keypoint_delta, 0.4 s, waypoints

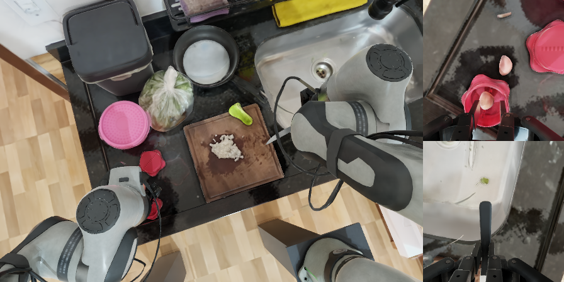R 263 750 195, 0 100 0, 49 0 -87, 14. L -180 814 -35, 0 100 0, 65 0 76, 30. Camera 861, 0 98 18, 100 0 0

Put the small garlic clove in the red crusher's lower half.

R607533586509501488489501508 L477489540501500494503501504
